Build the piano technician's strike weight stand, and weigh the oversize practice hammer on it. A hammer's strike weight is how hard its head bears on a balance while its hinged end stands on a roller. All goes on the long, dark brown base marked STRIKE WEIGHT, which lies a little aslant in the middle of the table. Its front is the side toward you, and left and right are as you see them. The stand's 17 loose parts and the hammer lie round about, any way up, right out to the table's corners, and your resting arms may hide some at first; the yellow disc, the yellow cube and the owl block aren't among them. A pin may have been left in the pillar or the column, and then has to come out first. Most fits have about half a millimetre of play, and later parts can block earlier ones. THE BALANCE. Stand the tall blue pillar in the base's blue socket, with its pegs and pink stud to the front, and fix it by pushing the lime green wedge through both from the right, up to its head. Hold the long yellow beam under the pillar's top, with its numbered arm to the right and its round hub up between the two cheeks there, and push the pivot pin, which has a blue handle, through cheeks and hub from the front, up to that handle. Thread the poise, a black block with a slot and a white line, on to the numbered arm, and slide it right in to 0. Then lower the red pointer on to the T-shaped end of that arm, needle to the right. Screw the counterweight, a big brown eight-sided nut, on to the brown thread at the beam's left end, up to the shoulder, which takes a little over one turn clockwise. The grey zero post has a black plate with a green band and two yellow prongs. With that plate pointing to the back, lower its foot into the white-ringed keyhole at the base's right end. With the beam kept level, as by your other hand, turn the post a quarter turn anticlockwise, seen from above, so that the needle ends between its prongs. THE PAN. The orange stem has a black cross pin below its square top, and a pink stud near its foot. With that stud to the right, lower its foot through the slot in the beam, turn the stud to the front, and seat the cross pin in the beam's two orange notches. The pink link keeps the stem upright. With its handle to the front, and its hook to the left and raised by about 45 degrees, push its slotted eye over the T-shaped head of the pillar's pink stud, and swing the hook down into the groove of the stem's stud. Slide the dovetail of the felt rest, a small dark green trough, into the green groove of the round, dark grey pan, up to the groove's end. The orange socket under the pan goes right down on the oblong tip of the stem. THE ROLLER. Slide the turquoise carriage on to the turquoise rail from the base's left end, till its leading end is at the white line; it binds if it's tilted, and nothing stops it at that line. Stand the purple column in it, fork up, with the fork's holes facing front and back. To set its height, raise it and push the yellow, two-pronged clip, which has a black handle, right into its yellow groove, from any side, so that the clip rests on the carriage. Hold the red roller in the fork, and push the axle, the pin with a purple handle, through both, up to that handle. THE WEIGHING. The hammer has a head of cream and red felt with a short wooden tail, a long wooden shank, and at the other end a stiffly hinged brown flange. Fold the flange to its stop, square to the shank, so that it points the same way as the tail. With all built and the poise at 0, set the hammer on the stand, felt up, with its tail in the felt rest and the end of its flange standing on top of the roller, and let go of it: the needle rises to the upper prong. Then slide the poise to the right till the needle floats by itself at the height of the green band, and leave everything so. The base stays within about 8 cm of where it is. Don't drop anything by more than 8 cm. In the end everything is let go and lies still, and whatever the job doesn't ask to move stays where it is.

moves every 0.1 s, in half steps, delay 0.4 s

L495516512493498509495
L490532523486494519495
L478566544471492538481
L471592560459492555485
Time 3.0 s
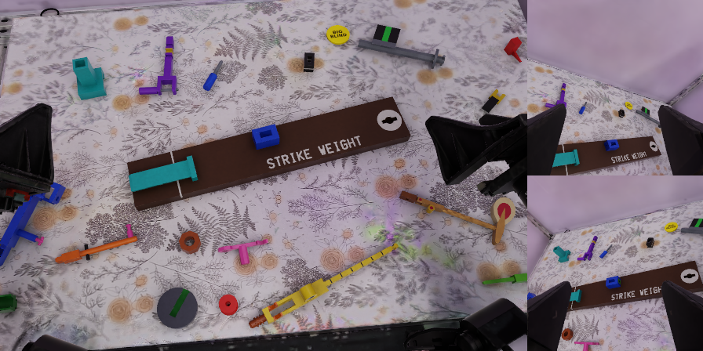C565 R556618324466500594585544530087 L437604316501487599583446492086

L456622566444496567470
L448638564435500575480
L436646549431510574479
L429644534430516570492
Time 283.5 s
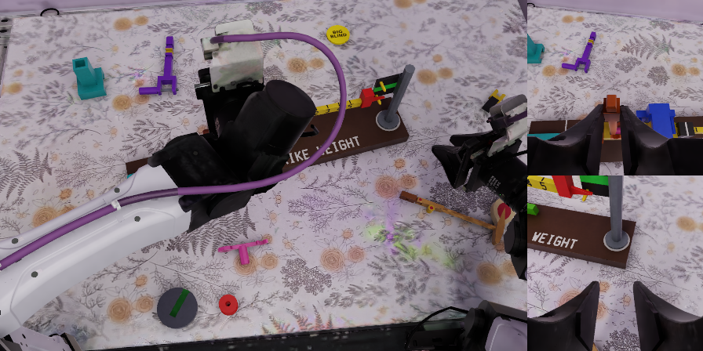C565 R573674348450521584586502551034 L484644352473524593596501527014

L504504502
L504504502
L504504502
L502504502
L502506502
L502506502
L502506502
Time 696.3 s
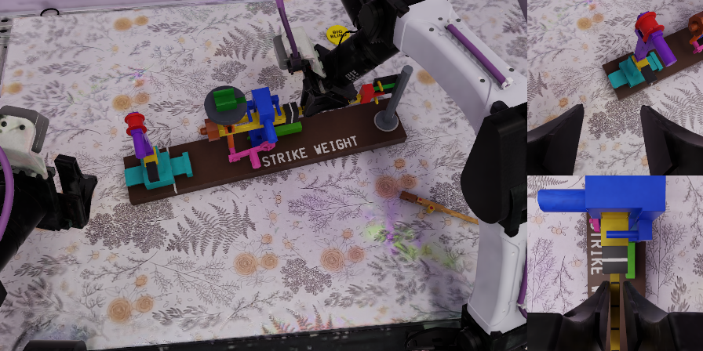C565 R513670363428567482475498597015 L434650321516542589598500482053

R565450490495512494500
R600438487499518490505
R630430483501522488505
R661432468506526482507
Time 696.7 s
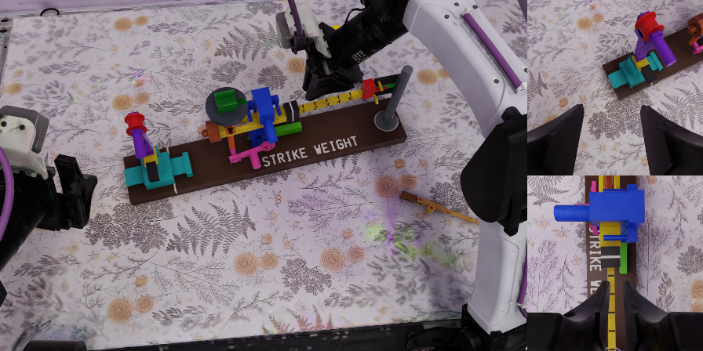C565 R514660363427567484476496597015 L434650321516542589598500482053

R682428458512530479500
R688450436510532477506
R688482418504532474500
R677526405496532472500
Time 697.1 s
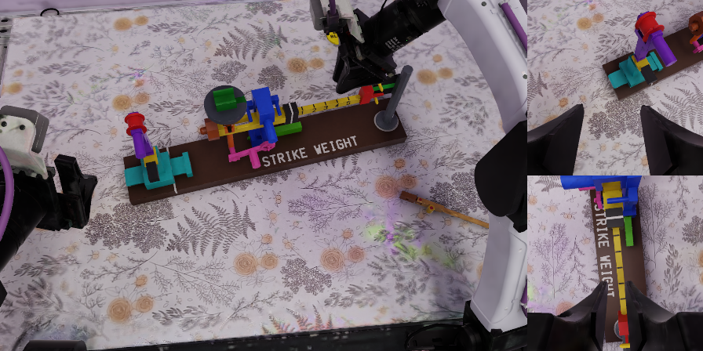C565 R528655364427568489486502599019 L434650321516542589598500482053

R665554400494532471500
R646584394492530471500
R633598397496528472500
R613618405500524472500
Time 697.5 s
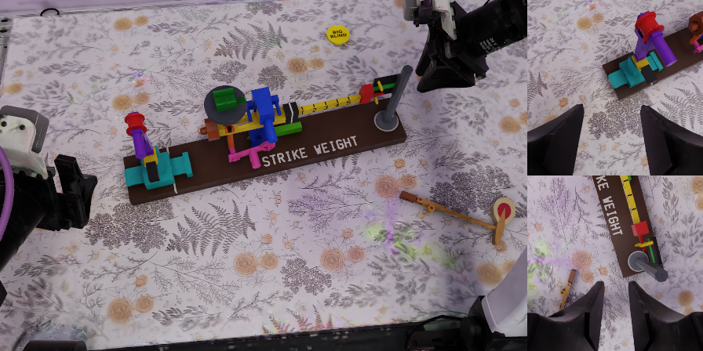C565 R557647357431572506506498600025 L434650321516542589598500482053

R598636414500522474500
R572644430502518476500
R557646447504514476500
R534628473506506478500
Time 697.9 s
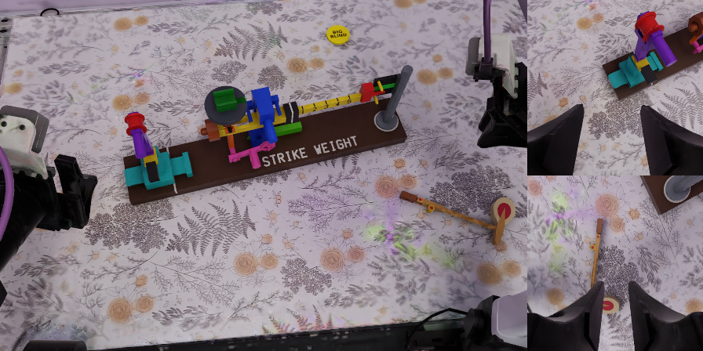C565 R579659340439578513526505596025 L434650321516542589598500482053

R521612494508502479500
R511580513510500481500
R504560518509500485500
R505536514505500486500
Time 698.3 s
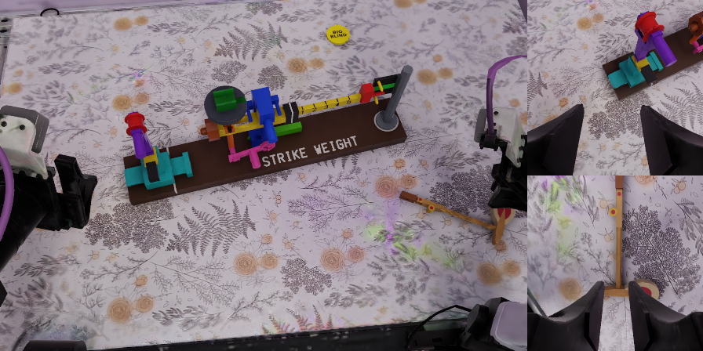C565 R587681326444582515538509592025 L434650321516542589598500482053

R505524506503502490500
R506518497499502492500
R505518488495502494500
R503516486493502493500
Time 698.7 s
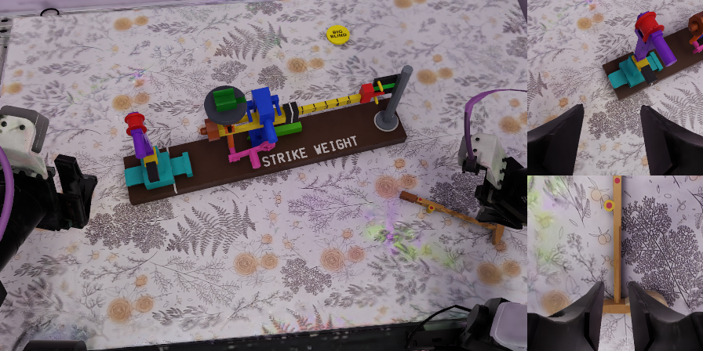C565 R587692326448583519538503593025 L434650321516542589598500482053

R503516484493502493500
R503514486492502495500
R503508490496502496500
R502502496
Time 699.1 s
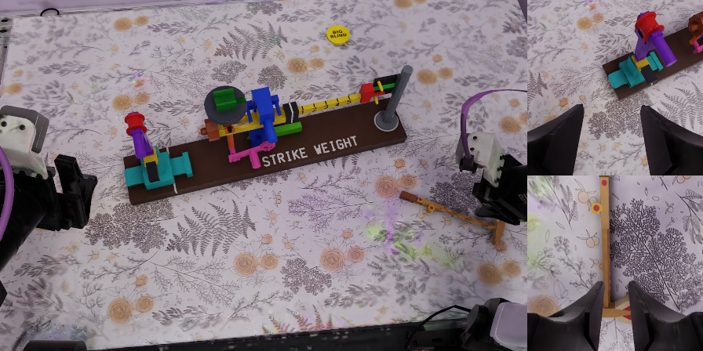C565 R588693328449584521538499593025 L434650321516542589598500482053

hold
hold
R500496502
R500496502
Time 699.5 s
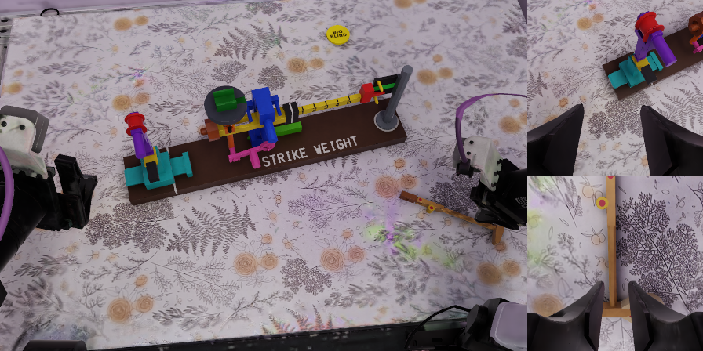C565 R588695327451585519539502592025 L434650321516542589598500482053

R500496502
hold
hold
hold
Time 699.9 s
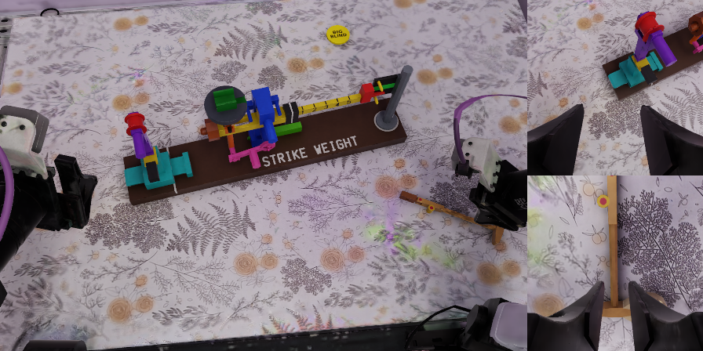C565 R588695326452586519539502592025 L434650321516542589598500482053

hold
R492512501
R488522501
R486526501498498502500
R488524505
R491520509
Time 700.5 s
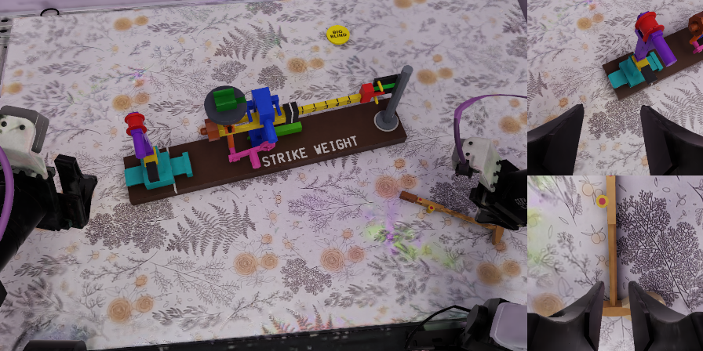C565 R588695327452586519539501592025 L434650321516542589598500482053

R489524507
R490524503
R492522505
R494522505
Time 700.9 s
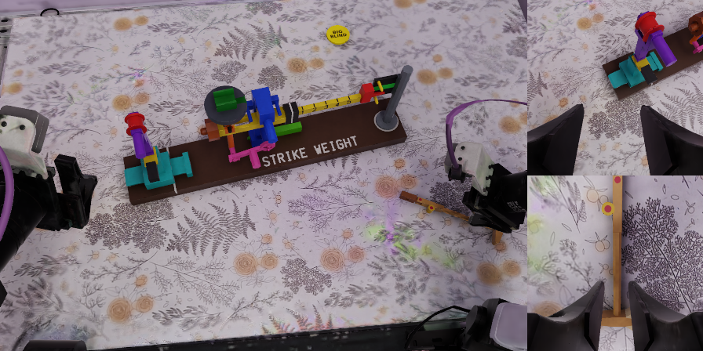C565 R586697326452586519538501593025 L434650321516542589598500482053

R494520503
R494520501
R496516502
R498512502
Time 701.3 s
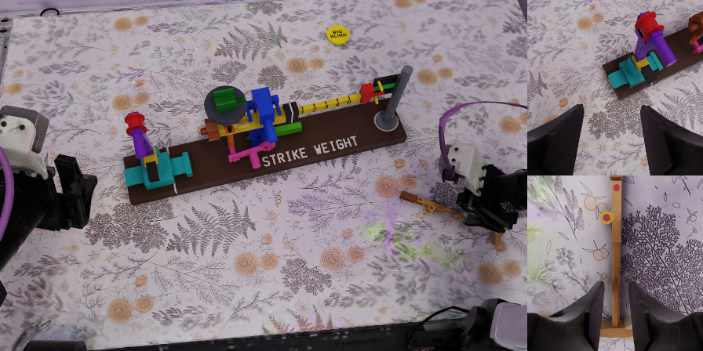C565 R585700327452586519537501593025 L434650321516542589598500482053

R498510500
R498510498
R498510498
R496510498
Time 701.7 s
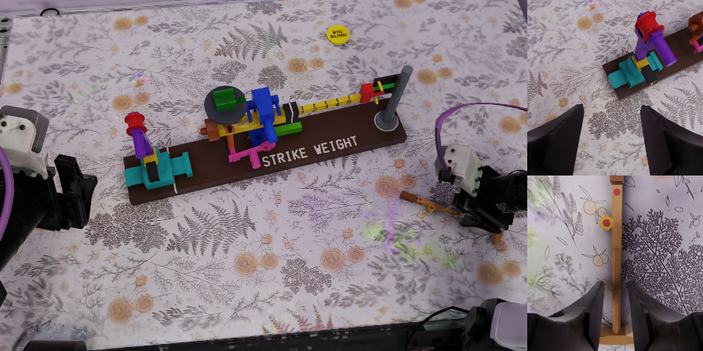C565 R584701327452586519538501593025 L434650321516542589598500482053

R496508498496502502475
R498504498498502502475
R500502500500502500484
R500500500500500500493
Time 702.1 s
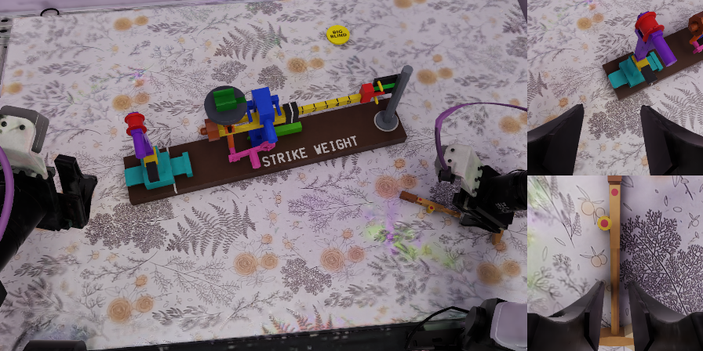C565 R584702328452586519538501593025 L434650321516542589598500482053

R500500498500500500493
R500500498500500500493
hold
hold
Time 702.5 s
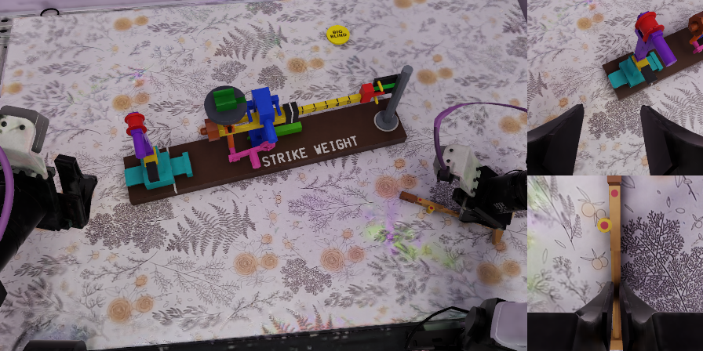C565 R584702327452586518538502592008 L434650321516542589598500482053

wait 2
R500480498 L515492507505502486500
R498460498 L531486517510504475500
R491424507502504502493 L548476524516506459492
R486388521506508503493 L562468527519508447492
R460356545513522507493 L568456526521510440490
R431342554517532515493 L574448522522514436495
R393346549515540531493 L577440517522518436492
R375350549514546543493 L577436511520522435495
R360360542511544557493 L578434503518524435493
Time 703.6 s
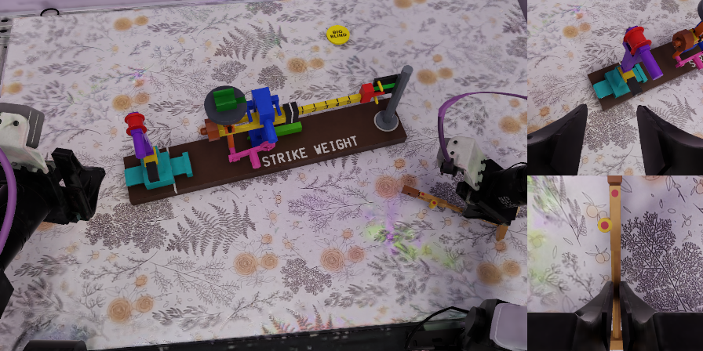C565 R583694329452585520540501591008 L438650324522536591597485482045

R354360544512542567493 L577434495517526437500
R346356537510536575493 L575436486515530437500
R343348531509530581493 L574434480513532439500
R338344514503522587493 L571434472511536441500
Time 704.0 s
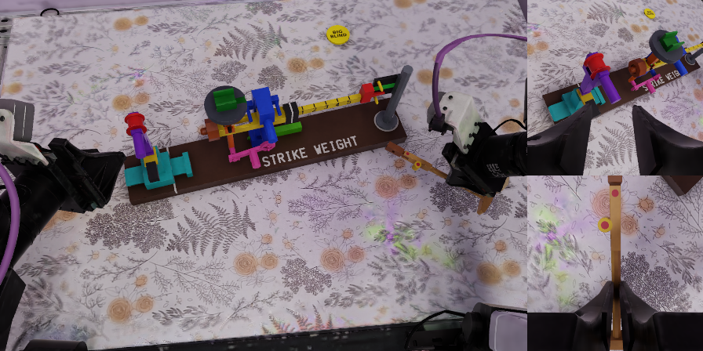C565 R569675334448579532553500585008 L448645327535521591589461476037

R338340498500514590493 L569434464509538443500
R342346474490504593493 L572434452507544440500
R348352453484494595493 L573436444505548440500
R358358427474484594493 L583428425502560436500
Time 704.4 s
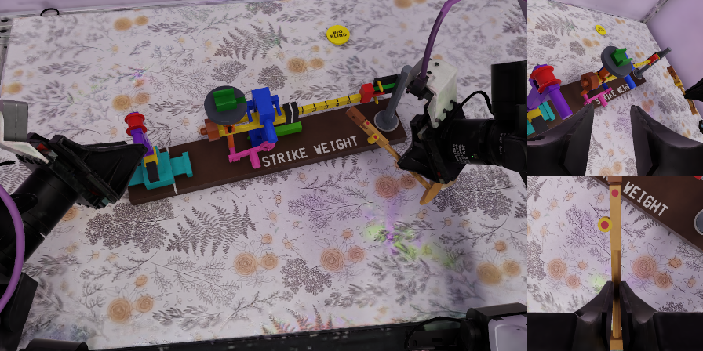C565 R548662335433562541563518576008 L458639327548506588571440465034

R367358412470476594493 L590422411498568434500
R390368398468468588493 L592424436499558448500
R409376392469464584493 L587434469499542462500
R438396400472466572493 L564448500500522478500
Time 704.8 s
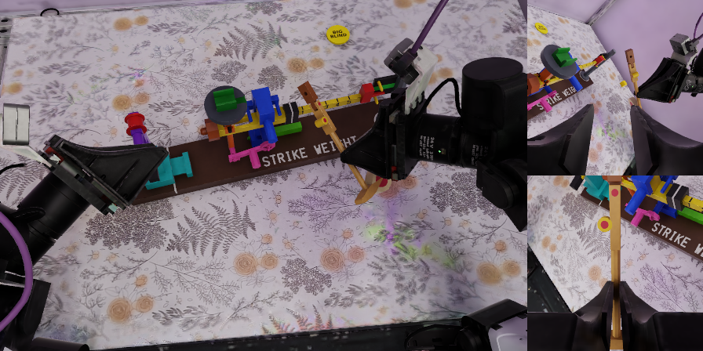C565 R524648329415536538552548571008 L469632321562489577545424453034

R458410408479468562493 L543450516503506484500
R478422434490478549493 L517442512509498487500
R490434453499484540493 L502434502515496487500
R498436474507492533493 L498446498513496491500
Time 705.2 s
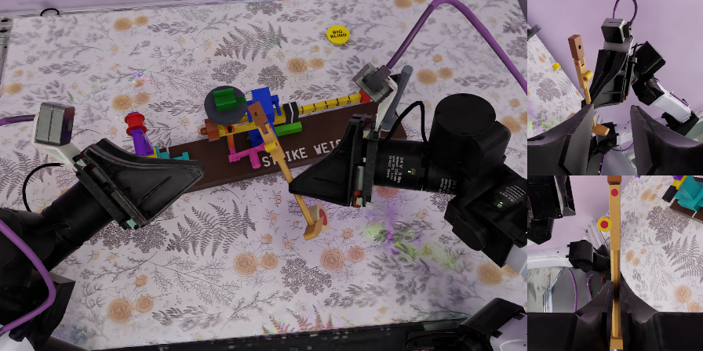C565 R507641313403511519521577561008 L484626312578476558513416448034

R501442486512496525493 L498458500509498493500
R501446494514500519493 L500460498509498493500
R500452496515500517493 L500462498509500493500
R500456496515500515493 L500466496506500495500
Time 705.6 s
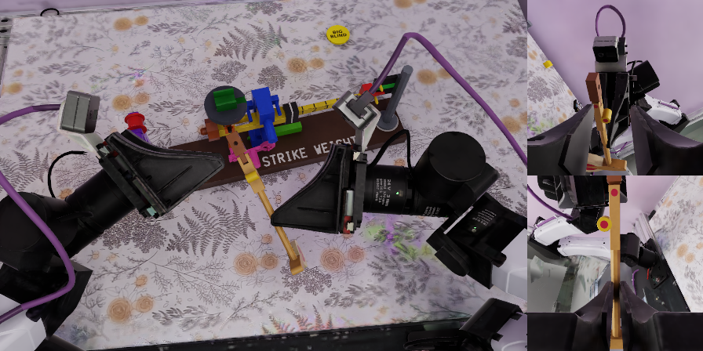C565 R501639303400497508501587550008 L488625315578475557510414449034

R502458498515500513493 L500480498
R502464498513500511493 L500494500
R502470498509500509493
R500476498507500507493
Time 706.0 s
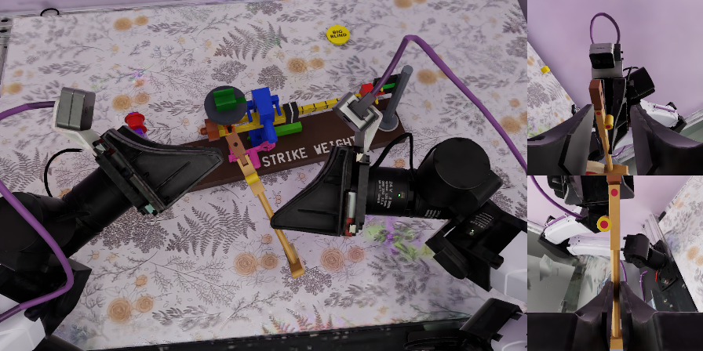C565 R501637302400493506497587549008 L488622315577472557509416447034

R500482500506502505493
R500488502
R500490502
R500494504
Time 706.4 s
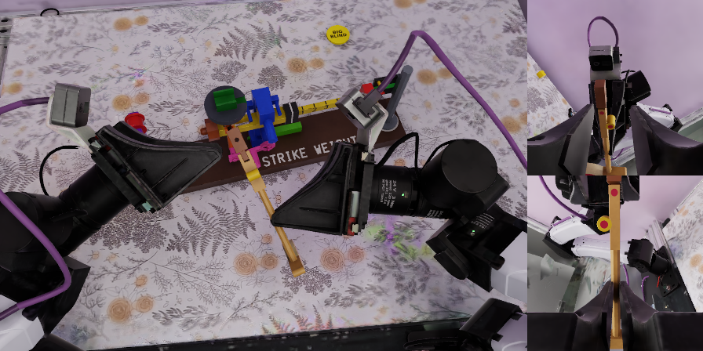C565 R501634302401488506493585553008 L488619315577470557508416446034

R498496504
R498500504
R498502504
R500504504
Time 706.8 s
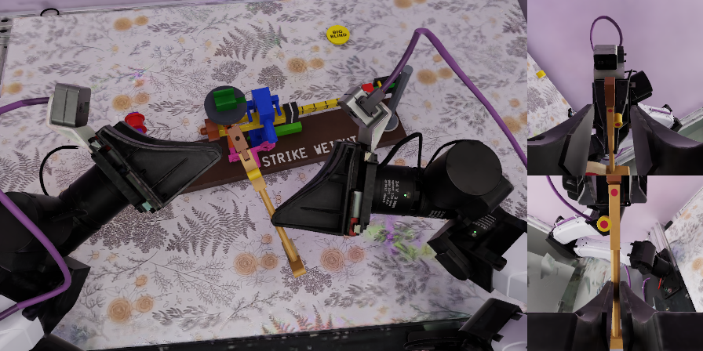C565 R501632301401487505492583554008 L488619315577470557508416446034

R499506506
R500506504
R500506502
R500506502
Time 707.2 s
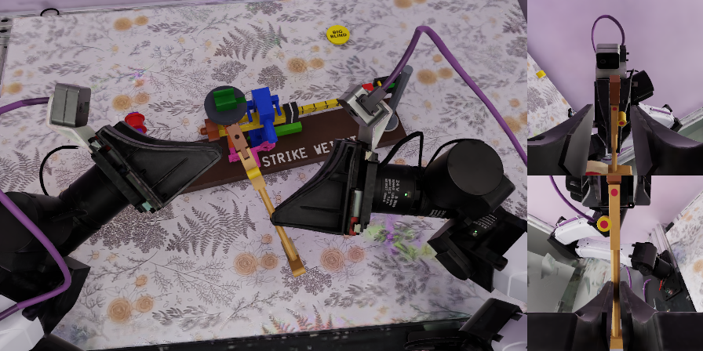C565 R501632301401486505491583555008 L488619315577470557508416446034

R500506502
R500506500
R500504500
hold
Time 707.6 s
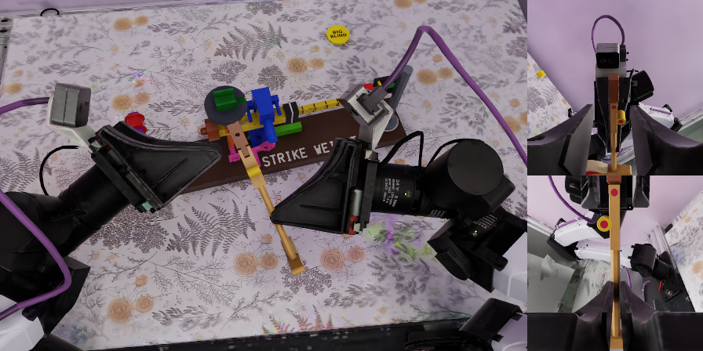C565 R501632302401486506492583555008 L488619315577470557508416446034

hold
hold
hold
L513496507
